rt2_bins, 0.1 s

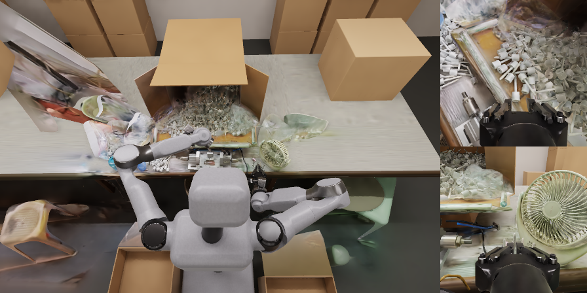R 484 -251 74, 93 -7 -37, -8 -100 0, 5. L 611 148 164, 51 28 -81, 77 -58 28, 29. Camera -165 -46 1307, 54 2 -84, 1 -100 -2

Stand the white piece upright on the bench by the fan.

0 128 128 124 128 128 128 255 130 129 122 130 129 127 172
